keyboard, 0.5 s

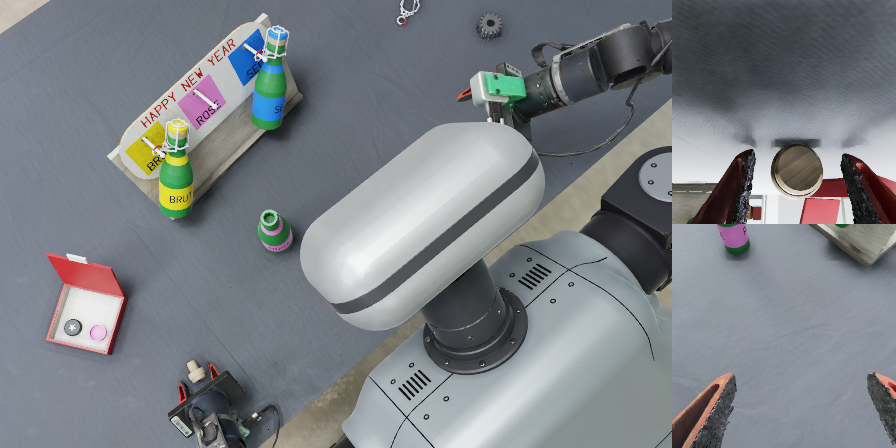R 200 867 369, -71 70 -6, -7 1 100, 68. L -223 1047 3, -38 77 51, -80 0 -60, 45. Camera 1064, 0 97 24, 100 0 0

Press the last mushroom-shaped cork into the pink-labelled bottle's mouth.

L> w1 x45
